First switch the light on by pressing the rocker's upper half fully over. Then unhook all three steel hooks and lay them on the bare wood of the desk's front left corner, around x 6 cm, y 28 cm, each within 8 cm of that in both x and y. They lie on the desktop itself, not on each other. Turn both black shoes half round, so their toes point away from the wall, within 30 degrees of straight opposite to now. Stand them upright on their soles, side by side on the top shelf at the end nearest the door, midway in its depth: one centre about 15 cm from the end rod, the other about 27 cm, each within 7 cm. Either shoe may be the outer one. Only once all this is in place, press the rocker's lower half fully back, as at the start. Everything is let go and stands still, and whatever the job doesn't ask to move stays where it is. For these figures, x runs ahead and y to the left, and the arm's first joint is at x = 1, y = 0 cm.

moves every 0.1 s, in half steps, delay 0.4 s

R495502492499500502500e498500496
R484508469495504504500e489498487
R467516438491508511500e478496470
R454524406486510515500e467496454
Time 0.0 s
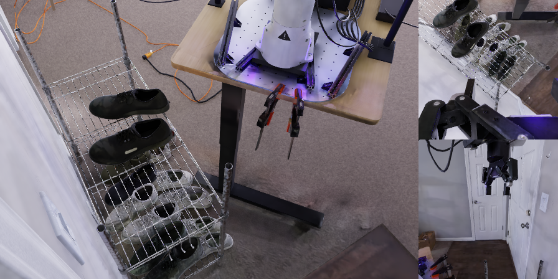C554 R477604421492597522593515466088e562540494

R445528382480514518500e462498444
R441532366477516519500e459500433
R442536350473518521500e458504423
R445538336469518521500e460510415
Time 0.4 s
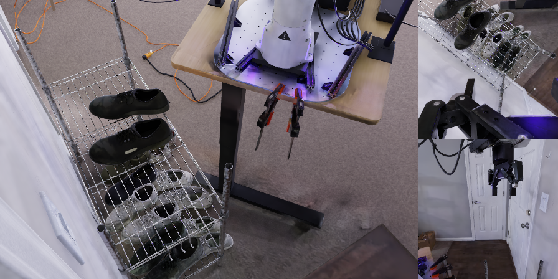C554 R472606412487598517590519461088e559539490

R453540331467516520500e465516411
R463538334465516519500e469522409
R474538335464516518500e475528410
R486536342463514515500e485532413
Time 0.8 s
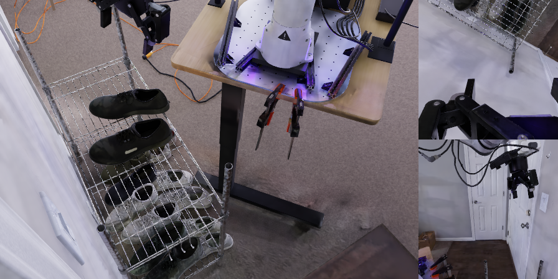C554 R460613382473596501581523446088e551540476

R497532355464510513500e493534416
R504528371466508510500e494534426
R510524391471506508500e498532438
R514518412476504504500e499530448
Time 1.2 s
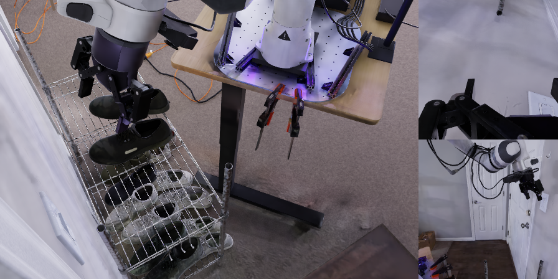C554 R454622346460589480571517432088e545544457

R511512436482502503500e501522463
R507504465490502501500e501512479
R503500488e501504494
R499496497
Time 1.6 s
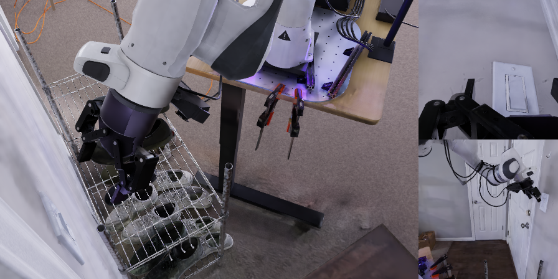C554 R456629320453580462567504426088e544551443

hold
hold
hold
hold
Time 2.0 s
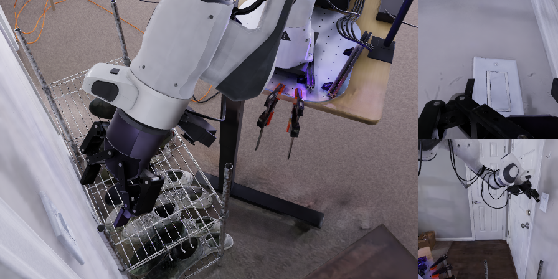C554 R457630314452577458566500425088e544554438

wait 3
R495500497500500500460
R490500494500500500460
R488500493500500500460
R491502492500498500460
R491500492500498500460
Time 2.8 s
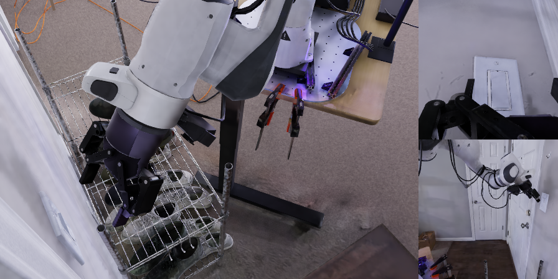C554 R457630314452577458566500425086e544554438

R491500492498500499460
R489502491498500499460
R490502489500500500463
R491502492500498500473
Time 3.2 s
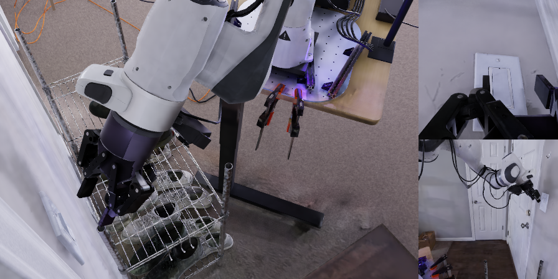C554 R455630312451577458566501425051e543555437

R491500492500498500483
R490500494499500497492
R489500491
R492502490
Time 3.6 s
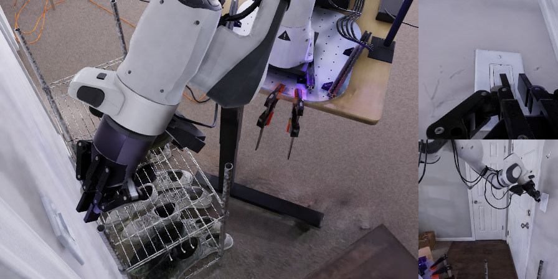C554 R453630311451576458566500425012e542556435

R489502491
R490502494
R491500495
R494500494
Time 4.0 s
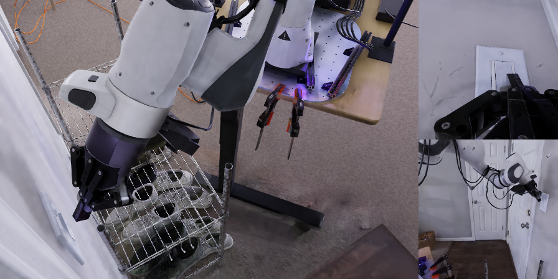C554 R451630310451577458565500424000e541558434

R492500493
R492502493
R494502494
R491500495
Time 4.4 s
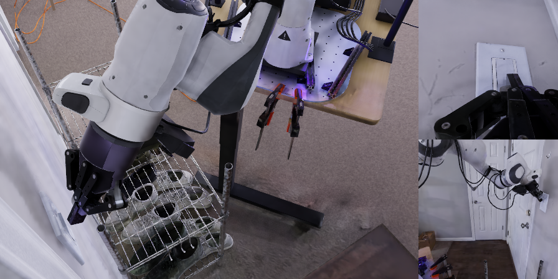C554 R449630309451577458565500424000e540559433

R491500495
R488500493
R500500500
R500500500500500500500
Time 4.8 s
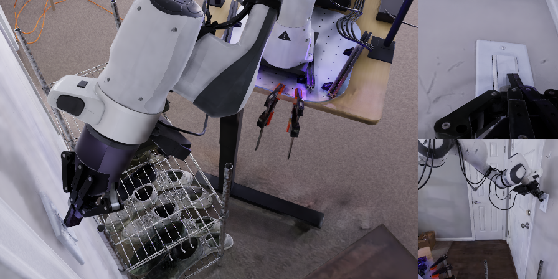C554 R448630308452577458565500424000e539560432

hold
hold
R510492506
R521484512
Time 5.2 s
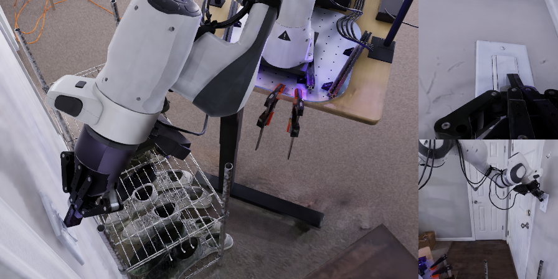C554 R448630308452577458565500424000e539560432

R548460529500500500522
R565440544500500500522
R575434550501500498520
R570436550501500498510
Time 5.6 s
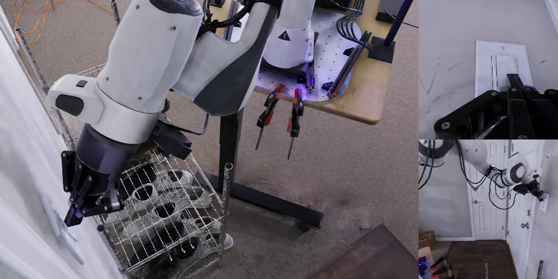C554 R449629308452577459565500424000e540559433

R537468527
R511496509
R494510499
R498504496
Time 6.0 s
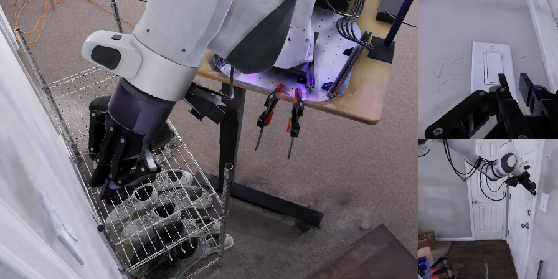C554 R462617316453577458566500425021e546550444

R500496500
hold
hold
hold
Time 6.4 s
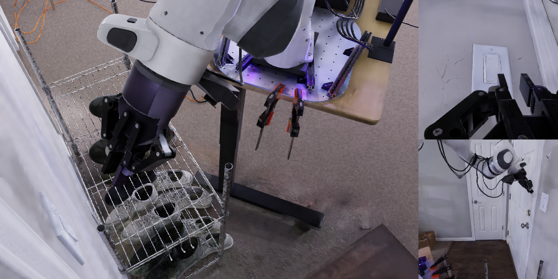C554 R465615318452578459565500424022e548547448

R499508497e499502495
R497530489499506495500e495510481
R490564478497512489500e490522459
R483598466497518486500e482538437
R479628461495522481500e473552425
R477656465494528475500e464566420
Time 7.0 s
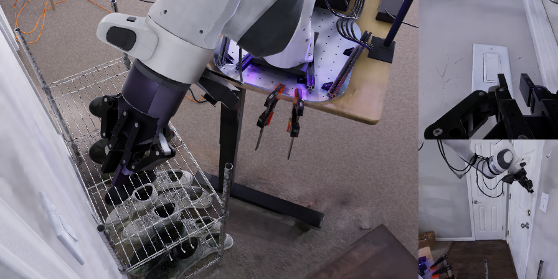C554 R465616318453578459565499424022e547548447

R473682472493532470500e456580419
R471706482492538467500e447596421
R472726497491544464500e439610428
R475740515492550463500e434622439
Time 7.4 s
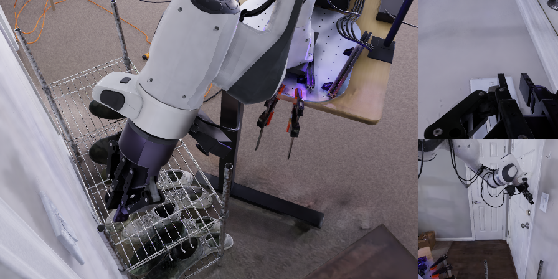C554 R462639313458583464551490415022e543557435

R482748533492554460500e433632452
R489748552492558460500e433638468
R499740567491562462500e437638485
R508728580492562463500e443636498
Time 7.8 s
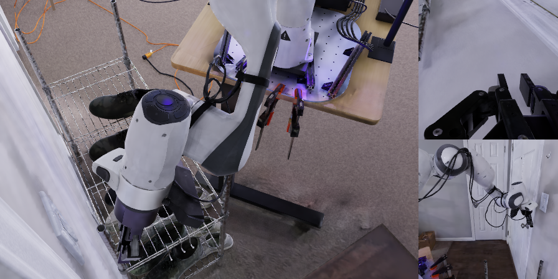C554 R457686313470591472517476404022e532577420

R515712587496562465500e452632510
R523690589496560467500e462624519
R528664585496556472500e470610526
R531638580497550477500e479592527
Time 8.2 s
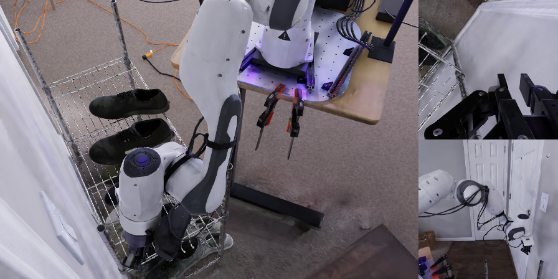C554 R456739328488597477464474410022e518606414

R527606563499540483500e487574525
R521574546500530488500e493552519
R513540524500516493500e498530511
R503512507499506497500e500510504
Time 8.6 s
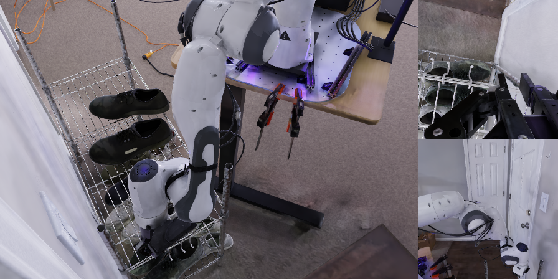C554 R462779348501598478424487437022e511630418

hold
hold
hold
hold
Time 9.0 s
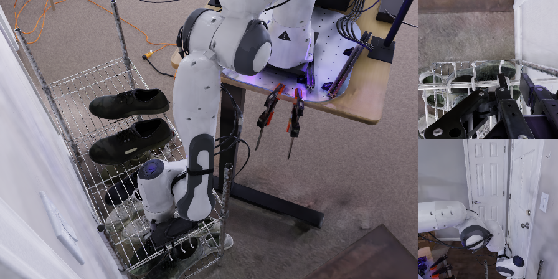C554 R466793357505597478412493452022e509640422

R503518495
R506536490
R504544486
R500538488
R496524495
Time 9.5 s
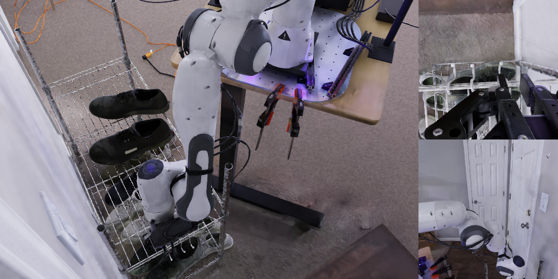C554 R466793357505597477412494452022e509641422

R493518500
R495510504502500501478
R497504501500500500478
R497500501500500500481
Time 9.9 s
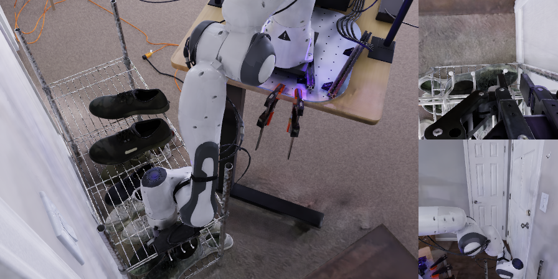C554 R467801355505597477412493452022e512650423

R497500501500500500490
R500498500500498500495
R501496498500498500495
R499474502500500500495
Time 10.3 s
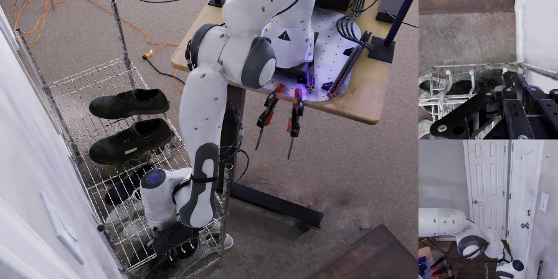C554 R466802356505597477412493452008e513653424

R500452504
R499418509
R501400514
R504390512
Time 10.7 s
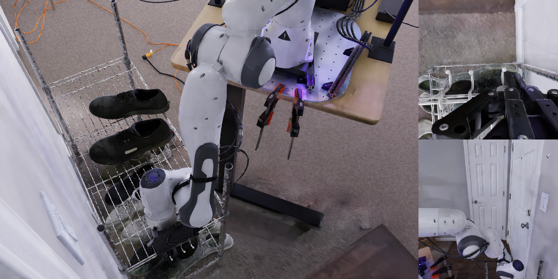C554 R466802356505597477413493452005e512650424

R506388506
R507390500
R505390499
R506392501
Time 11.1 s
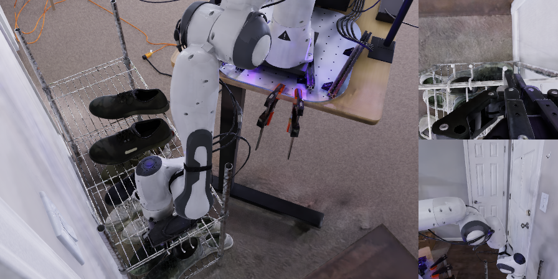C554 R465785356505597477412493452005e508632421

R506392501
R503406502
R503420502
R502464504
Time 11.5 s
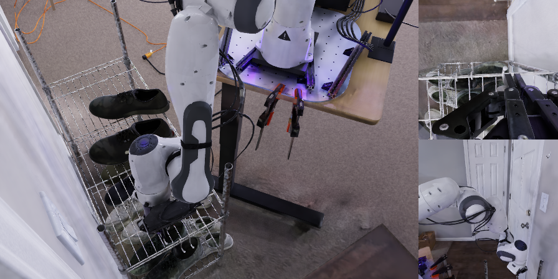C554 R465761355505597476413493452005e507609421

R502494504
R501508503
hold
hold
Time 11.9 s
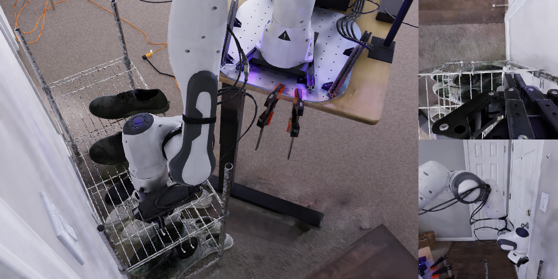C554 R466742355505597477413493452005e511593423

hold
hold
hold
R522500490502496497495e508498495
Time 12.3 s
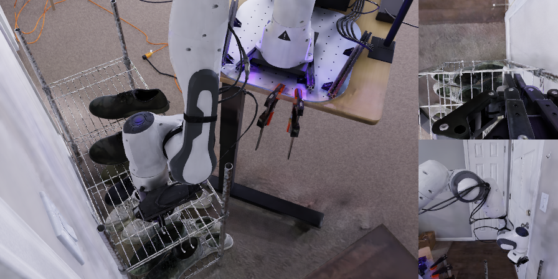C554 R466742355505597477413493452005e511592423

R587498464503488488495e522492487
R678490435505474477495e542482477
R766480425509462470495e563474470
R830466450516450465495e579466471
R873450495523440462495e591462473
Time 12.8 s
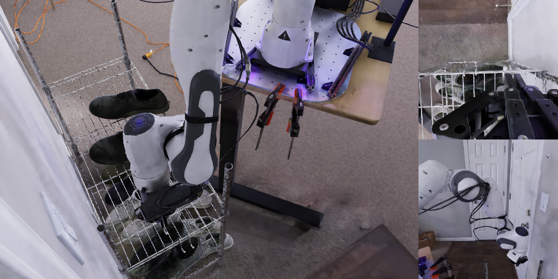C554 R470743354509597478414496450005e513591422

R717464513515466479495e552476487
R719454549519460484495e559474491
R791434626533432476495e572468497
R739442592526452488495e570472496
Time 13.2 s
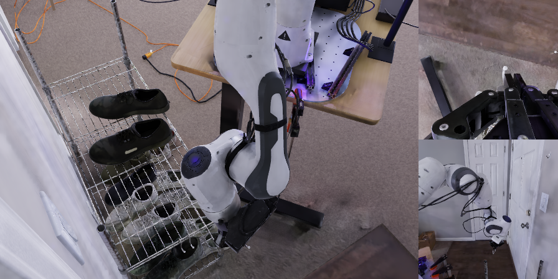C554 R532737342537593495437521425005e526587417

R702438618522452502495e588464502
R691422710536426494495e573466514
R652438658526448499495e559474510
R622436654514448516495e580464523
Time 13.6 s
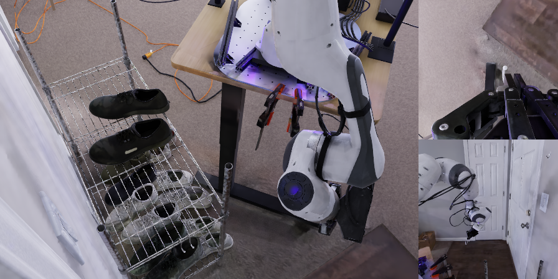C554 R591726358547583529474544414005e541580414

R570422716528428515495e567468529
R567406763527412528495e589460542
R535414716508420533495e595454555
R478426662506432532495e561464549
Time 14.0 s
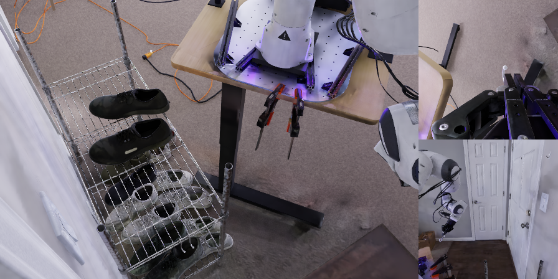C554 R628712392527575560509560421005e561573417

R461448607502448524495e534480532
R468466572497462520495e525488525
R481478540495476511495e516490519
R493490508498492503495e505496508
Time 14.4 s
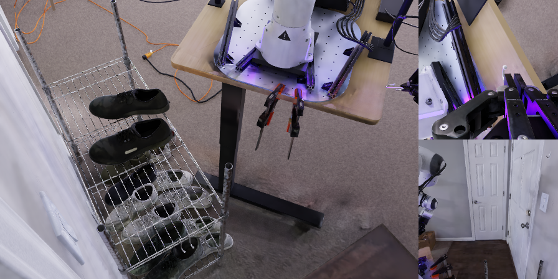C554 R637693442471564571536577447005e577565426

R497500493
R499502495
hold
hold
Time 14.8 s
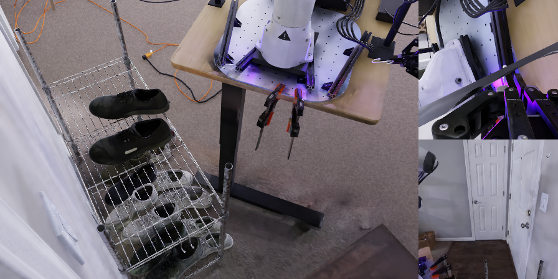C554 R631686456446559560538581455005e583562431

R504502498
hold
hold
hold
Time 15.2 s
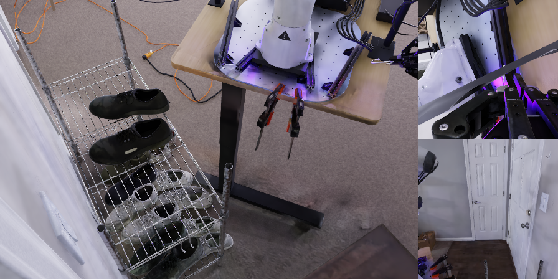C554 R631686455447559561538581455005e583562431

R500526500
R500552500
R500568500
R501566498
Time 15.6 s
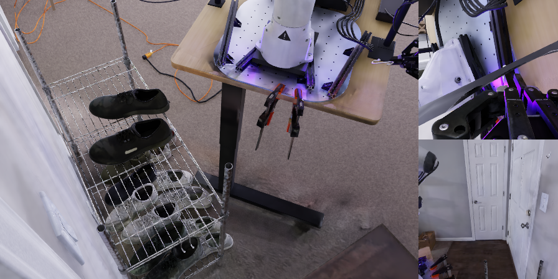C554 R631686455447559561538581455005e583563430

R502552497
R501546498
R501536498
R499526497
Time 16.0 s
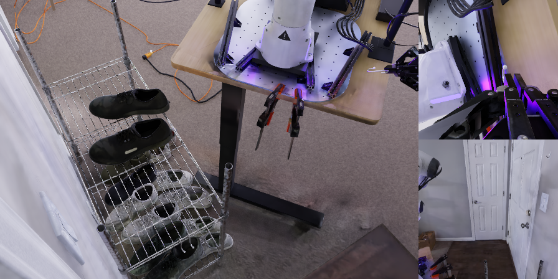C554 R631697456447559561538581455005e585568425

R501512498500500500517
R502502497500500500517
R503498495500500500516
R503496495500500500507
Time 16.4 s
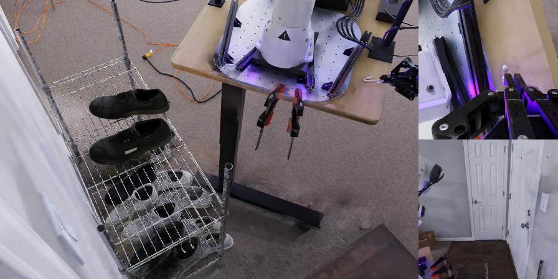C554 R631705456447559561538581455005e588574422

R511480486
R518464474
R494436464
R465422462
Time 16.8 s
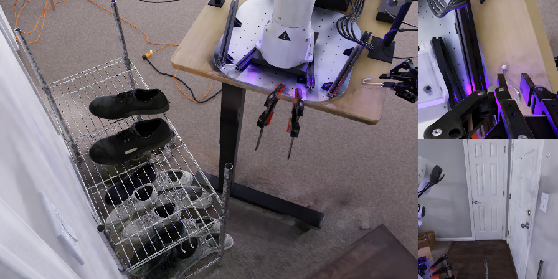C554 R631706455447559561538581455022e588575421

R451428468
R462440474
R482472491
R495492501
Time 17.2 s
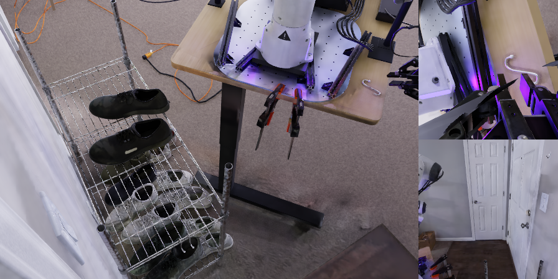C554 R631697449447559561538581455022e586571424

R500502507
hold
hold
hold
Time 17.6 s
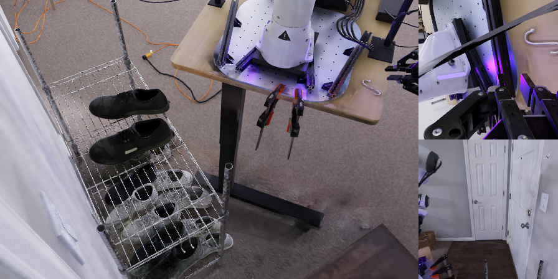C554 R625687444447559561538581455022e580562429

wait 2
R505506491501504498500e499504495
R519522469503518490500e489518479
R536548433504536482500e475536457
R540574388505554473500e457556436
R529596344502568471500e441574427
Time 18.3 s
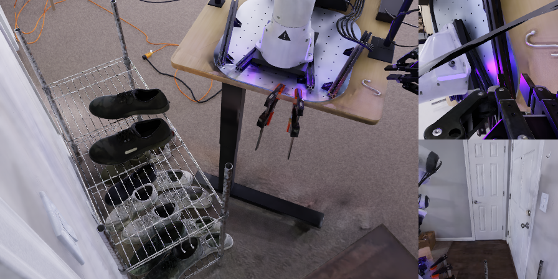C554 R625688444448559561538581455022e579563428

R500618303494580471500e427586428
R454640271485586475500e412598433
R388664254476590481500e402610442
R314682260472590492500e392618458
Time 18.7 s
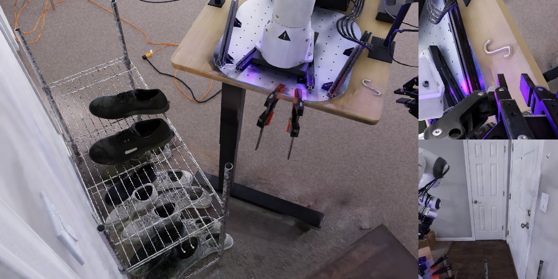C554 R633699426479564574534575444022e573571420

R377608371484550500500e440572480
R342612394482546506500e441572490
R254644374474566524500e430584500
R280622415480548514500e429578501
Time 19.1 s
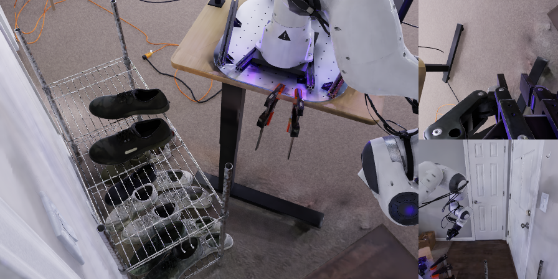C554 R615731376536574557497562422022e554590407

R273618477484540511500e413586515
R233612469478552536500e442574518
R287588492486532527500e458560514
R304588542491526518500e440574529
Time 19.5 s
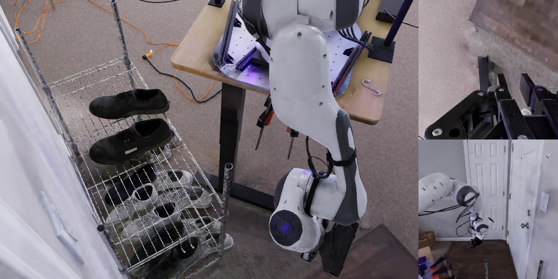C554 R570759350547584525458547422022e539607405

R278570534489534533500e457562528
R243576573492532537500e452570536
R321562578494522522500e454562537
R412526533496510514500e482530517
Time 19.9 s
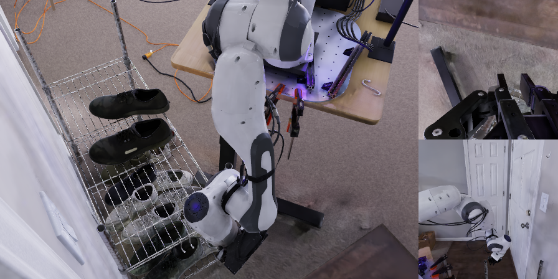C554 R522780349536593503430529434022e523624410

R483504501e505506499
R504502498
R501504505
R499504506
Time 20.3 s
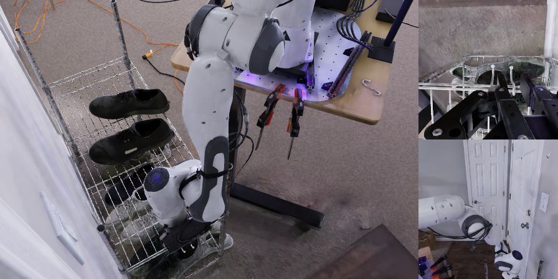C554 R478792362514599492414508449022e514635417

R502504504
R503504502
hold
hold
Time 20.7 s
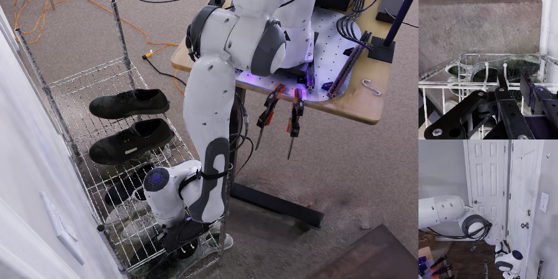C554 R477792361513599492414507449022e515635416

hold
hold
hold
hold
